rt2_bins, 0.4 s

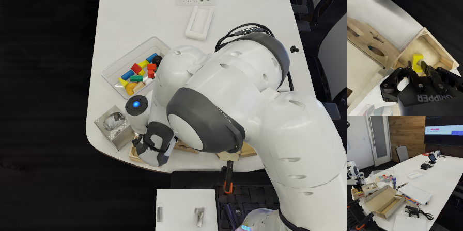R 342 367 52, 3 -7 -100, -47 88 -8, 37. Camera -10 293 1008, 45 -2 -89, -1 -100 1

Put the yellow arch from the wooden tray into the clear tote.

0 128 128 121 128 128 128 151
